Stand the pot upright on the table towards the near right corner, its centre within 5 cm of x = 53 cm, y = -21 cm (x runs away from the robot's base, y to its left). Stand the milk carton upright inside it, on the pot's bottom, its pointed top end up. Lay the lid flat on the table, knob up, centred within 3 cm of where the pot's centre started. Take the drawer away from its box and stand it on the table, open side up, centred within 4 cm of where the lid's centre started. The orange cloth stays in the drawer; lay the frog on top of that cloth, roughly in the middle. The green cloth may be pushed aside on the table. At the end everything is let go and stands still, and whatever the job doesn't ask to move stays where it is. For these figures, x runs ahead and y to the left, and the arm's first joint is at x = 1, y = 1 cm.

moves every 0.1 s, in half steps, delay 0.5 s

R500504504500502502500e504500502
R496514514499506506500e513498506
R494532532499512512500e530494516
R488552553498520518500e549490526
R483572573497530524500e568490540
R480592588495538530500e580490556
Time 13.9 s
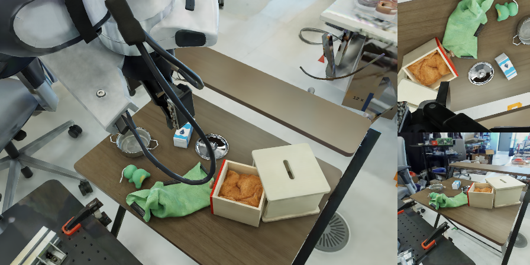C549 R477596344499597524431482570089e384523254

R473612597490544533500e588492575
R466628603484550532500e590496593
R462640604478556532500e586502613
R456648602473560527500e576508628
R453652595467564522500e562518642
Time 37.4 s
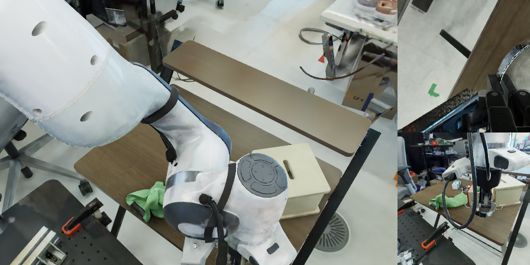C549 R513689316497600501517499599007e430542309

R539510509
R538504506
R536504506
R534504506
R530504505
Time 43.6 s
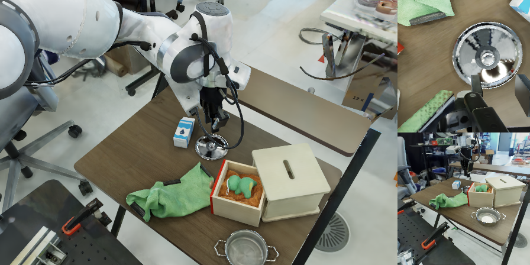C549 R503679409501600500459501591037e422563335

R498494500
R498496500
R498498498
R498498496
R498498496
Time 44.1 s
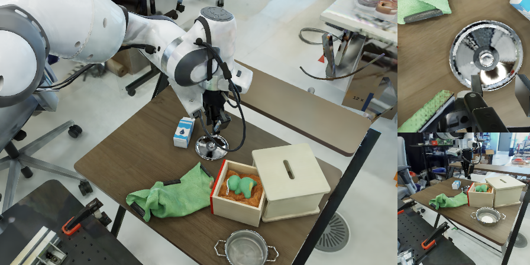C549 R503682410500600500458500591037e423566336

R498498496
R498498496
R498498496
R504522502502502498500
R507544511506504497500
R509574509506504497500
R511596507504502496500
R510592501
R512576503500498496500
R513552508
R513536514
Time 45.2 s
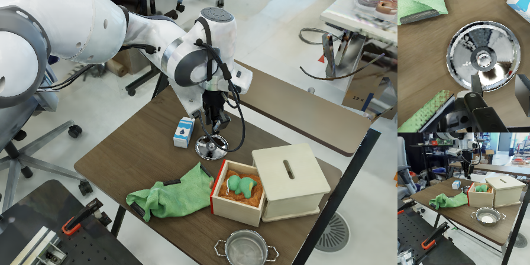C549 R503685411499600501459498591037e424568337

R509528513502498496500
R505530509500498498500
R507524509
R509520509
R511514511
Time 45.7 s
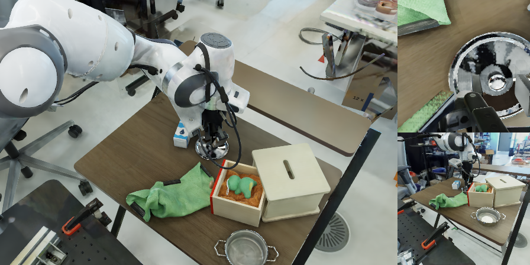C549 R503697408499600500459500591037e426573339

R511510511
R511508511
R509508511
R509508509
R507506507
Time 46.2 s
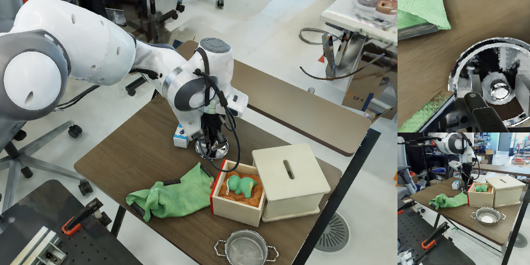C549 R502701408498600499458501591037e426575339

R505504505
R502502502
hold
hold
hold
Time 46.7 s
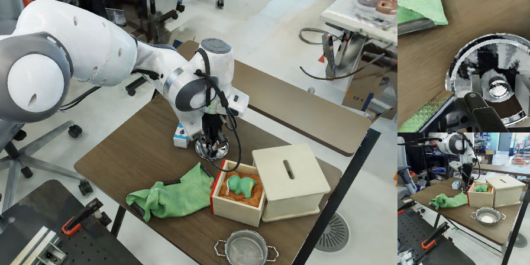C549 R503701409499600499458500591037e427576339

R498502498500500500463
R498502498500500500463
R498502498500500500466
R496504496498500500477
R497504494498500500483
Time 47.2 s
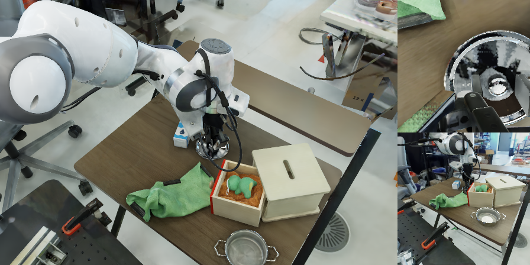C549 R504701410500600500458500591037e427577340

R497504494498500500483
R497504494498500500483
R497504494
R497504494
R497504494
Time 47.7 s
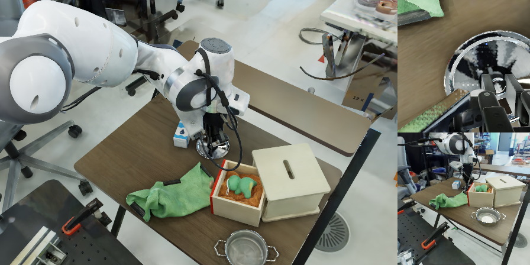C549 R504701410500600500458500591018e427576340

R497504494
R491480487496498502490
R488456479492496503490
R484414480492494503490
R482374484494494501490
R468354502500490496490
R452350513507486493490
R406382509504480496490
R371418501504474500490
R348446492502470502490
R340462487502468502490
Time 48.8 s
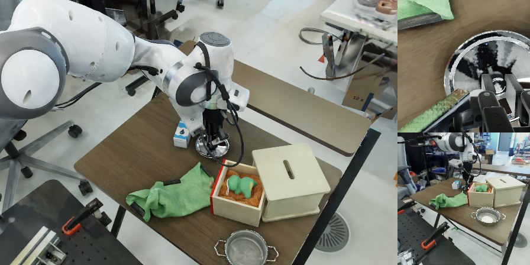C549 R503693409501600498455503589018e424572339

R341466485502468502490
R345468486502470502490
R353476487504470502490
R360486488504472502490
R387510489504476502490
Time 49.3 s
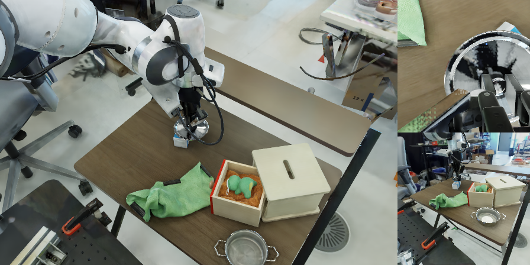C549 R485683413502600499443502582018e414559336

R408532491504478502490
R446544494504486500490
R476550499504492500490
R499542506
R509532513
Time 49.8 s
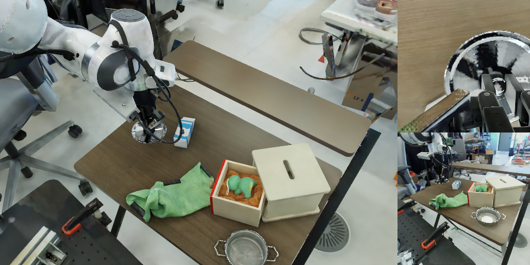C549 R456686412500600498428502570018e403551333

R512522518506500501490
R511514523508502501490
R511500527508502501490
R509496525506502503490
R509496523
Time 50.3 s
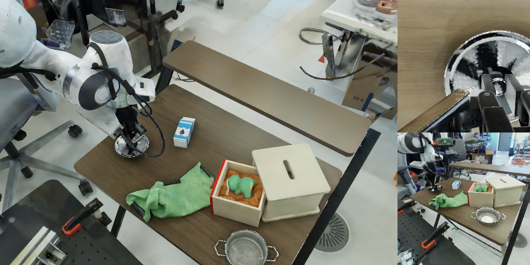C549 R445699408500600497423502563017e401553335

R509496523
R509496523
R509496523
R508496521
R506496515
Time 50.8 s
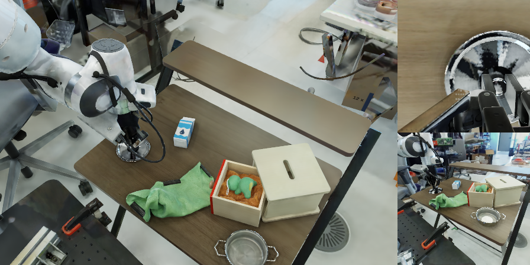C549 R445701408500600498422502563018e401555336

R501496508
R500496502
R496496500
R496496498
R496496498
R498496498
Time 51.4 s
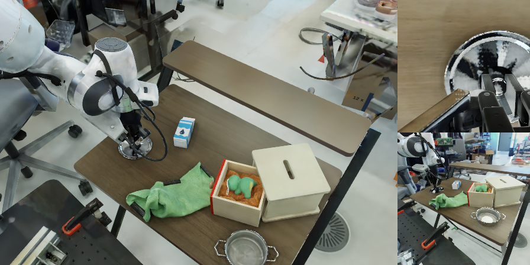C549 R446701411500600500423500564018e402556337

R498496498
R498496498
R498496498
R498496498
R498496498
R498496498500500500519
R498496498500500500519
R498496498500500500519
R498496498500500500517
R500496498500500500507
R500496498
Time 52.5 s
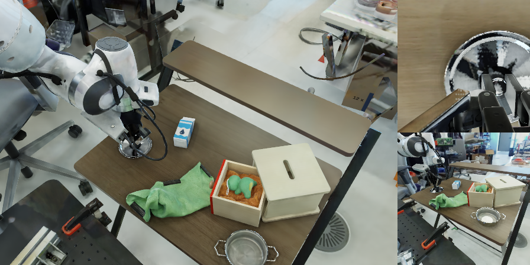C549 R446701411500600500423500564017e402557337

R500496498
R500496498
R500496498
hold
hold
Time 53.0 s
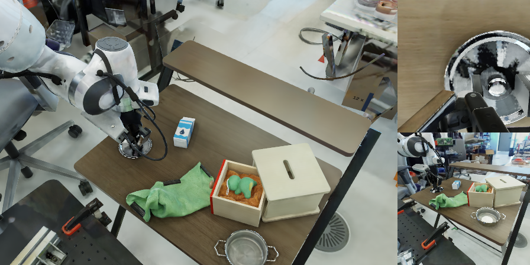C549 R446701411499600500423500564036e402556337

R500500496
R503478490496496500500
R508456485492490501500
R541434497488480503509
R573418511484472502509
R611424531481462506517
R640438545479456508510
R649460552481456508516
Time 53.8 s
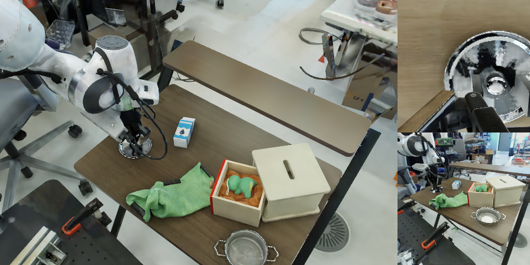C549 R446699410498600498422500563036e403556336

R648484560483458506508
R624506563486462502512
R601520564488468503505
R571526561492476499506
R554526557496482498500
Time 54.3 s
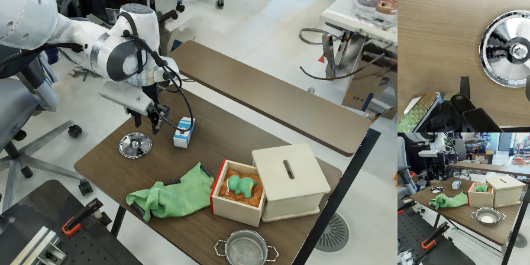C549 R463681412494599487410500544057e410556334

R537526545498488496500
R524524533498492496500
R517522524498496496500
R514520518
R513520514
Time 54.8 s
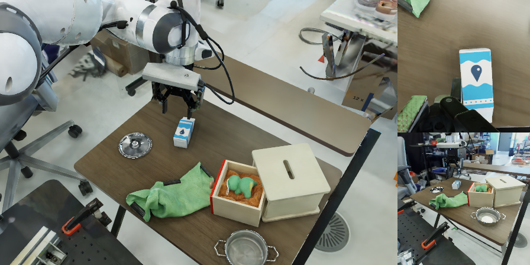C549 R480678419492598480404498527071e420568339

R511520511
R511518511
R507512511
R505504509
R501498506
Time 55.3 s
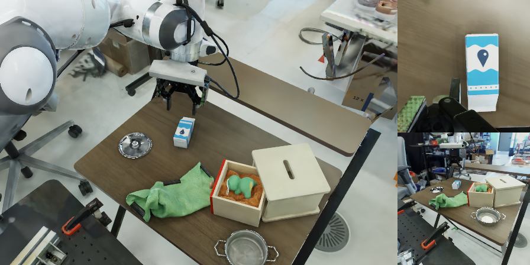C549 R482678421493598480403498525071e422574340

R500494502
R498494500
R496496498
R496498496
R496500496
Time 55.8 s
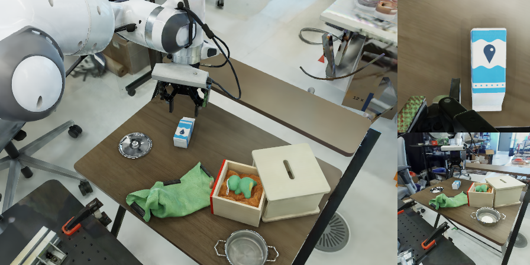C549 R483681422495598479403500523071e424577341

R496500496
R496500496
R496500496
R496500496
R500522504502500500500
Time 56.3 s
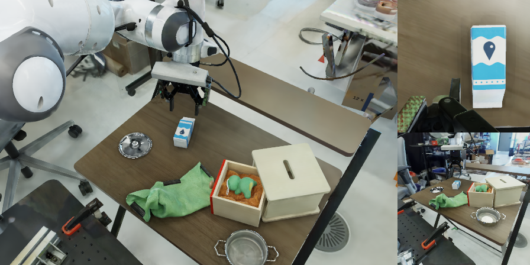C549 R483681423495598480403500524071e424577341

R503542512506500499500
R505568513506500499500
R509588511506502499500
R509588507
R511578505504500498500
R507562505502500498500
R504548504500500500500
R503530510
R506518517
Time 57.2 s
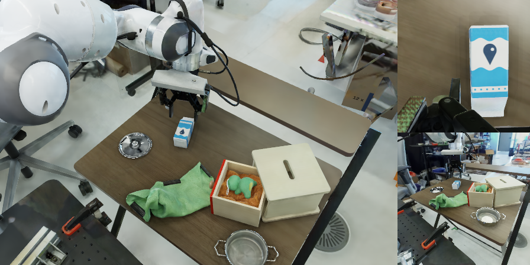C549 R482689422495598480403500524071e424580342

R508510519
R508506519
R508506517
R506508515
R507508513
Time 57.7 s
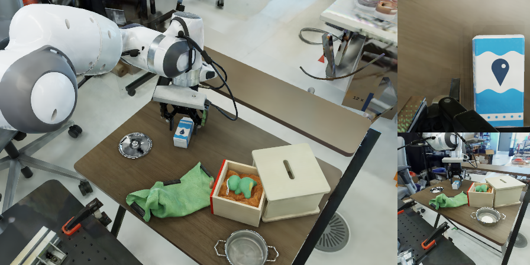C549 R482699420495597477403500524071e425585343

R503508508
R501504506
R502502504
hold
hold
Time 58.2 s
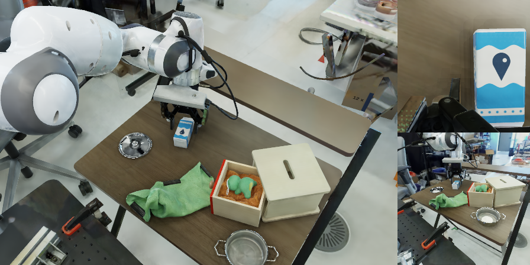C549 R483699421495597478403501524071e425586343

hold
hold
hold
hold
hold
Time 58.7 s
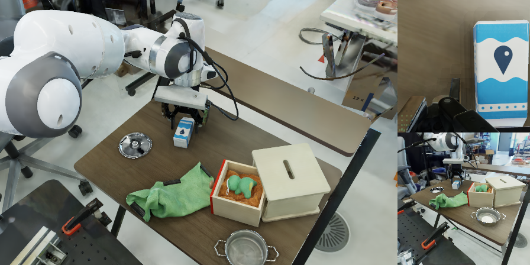C549 R483700422495598479403500525071e425588343

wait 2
R498498498500498500460
R498498498500498500460
R498498498500498500460
R498498498500498500460
R498498498500498500460
R498500498500498500462
R496500498500500500464
R496500498500500500464
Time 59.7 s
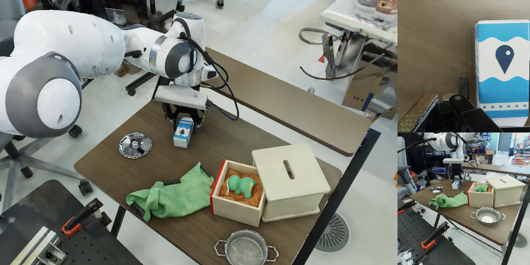C549 R483700422495598479403500525047e426588343

R498500498500500500464
hold
hold
hold
hold
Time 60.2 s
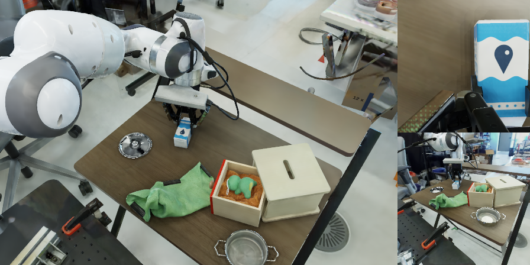C549 R483700422495598479403500524037e425587343

R504470500502498498490
R512440503503496494490
R515394492508492497490
R514358480512488497490
R510342451522482503490
R505338424529476507490
R505354388535466510490
R504368364539458511490
R506386346543452509490
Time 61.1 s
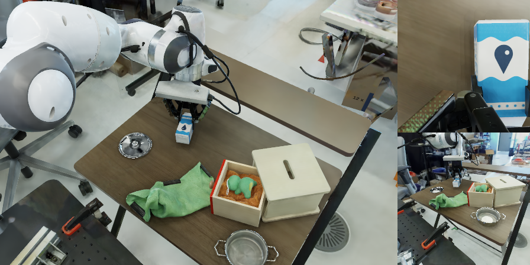C549 R485693423497598482402501522037e424581342

R505396339545446509490
R503408339551444512490
R506416342555444512490
R522428346561450511490
R539438352565454512490
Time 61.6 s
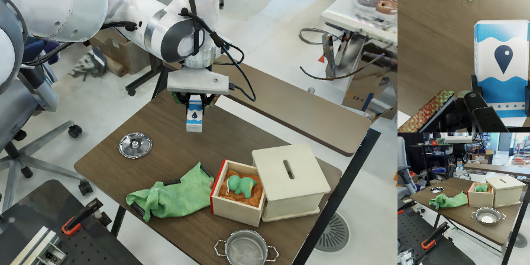C549 R493665407496600503400496500037e422551324

R549456357571460516490
R558470366574464523490
R571494375577472527490
R584514383579476533490
R597544393578480535490
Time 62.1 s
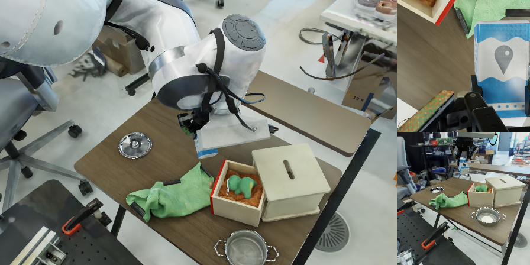C549 R497653375481592533406493466037e425534299

R606568400576482539490
R603594413566484536490
R595610427559484531490
R576616452546484523490
R560612473534484516490
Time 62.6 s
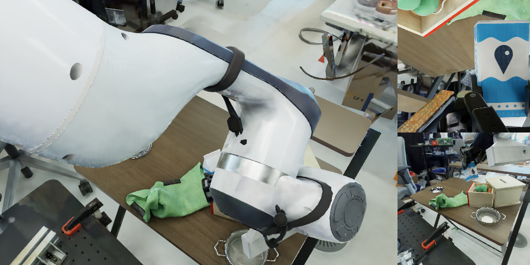C549 R504651346458561567414496450037e439539286

R543588491521486509490
R534564502514488504490
R530530505510490499490
R526504503508490499490
R524490499506492499490
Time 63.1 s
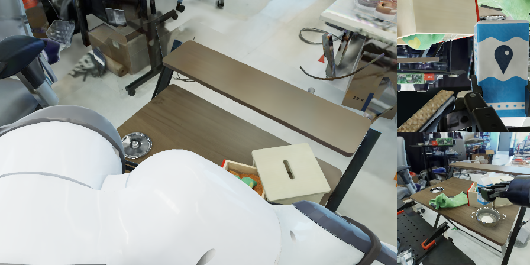C549 R516670329448526581416497446037e465566280

R521488494506494499490
R517490494506494501490e509524477
R513494493506496501490
R513496491
R515496492
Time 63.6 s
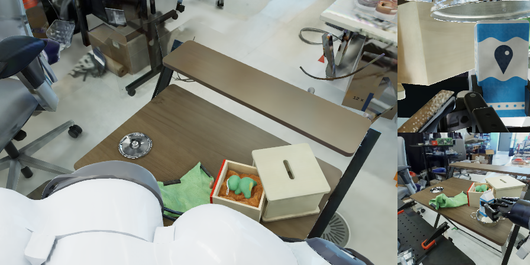C549 R517679330445523580417498444037e471581278

R515494496
R512494503
R505496507
R501498506
hold
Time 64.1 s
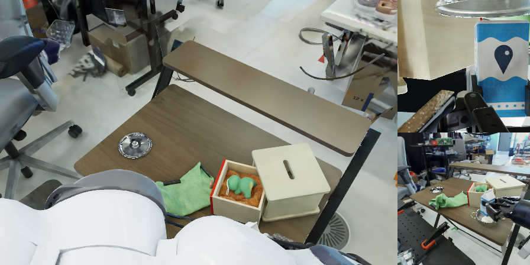C549 R519679329444520580418500443037e472583276

R496502500
R496504500
R496502500
R496502500
hold
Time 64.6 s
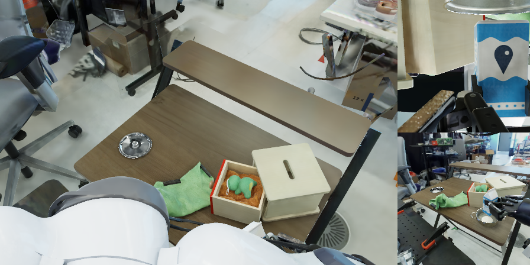C549 R520677330443520580419500442037e473585275

hold
R500526498496500500490
R504550498494502497490
R504560498
R504560500
R504546502502498498490
R505536505
R509522505504498496490
R509512505504498496490e503522488
R511504505505498495490
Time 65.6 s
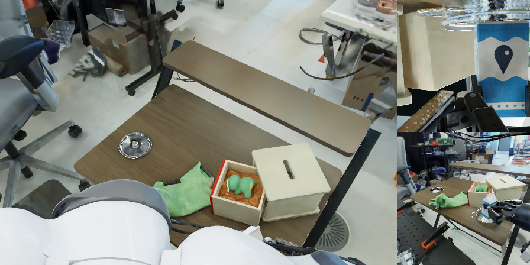C549 R519683329443521580418498443037e473586275

R512502503505498495490
R512502499
R514504498
R512504497
R508504499
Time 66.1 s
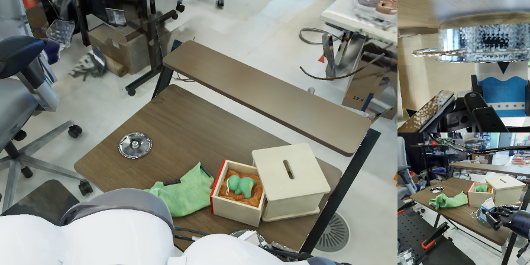C549 R518688329442521579419497441037e474591275

hold
hold
hold
R496502502
R496502502
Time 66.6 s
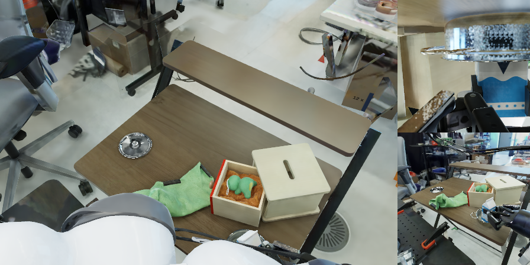C549 R520688329443521579419499441037e474592274

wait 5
R498502502498500500538
R498502500498500500538
R498502500498500500538
R498500500500500502529
R498496498500502502520
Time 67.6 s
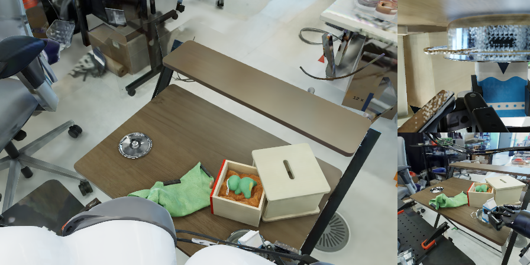C549 R520688329443521579419500441037e474593274

R500494496500502500510
R500494496
R502492500
R502492502
R502492502
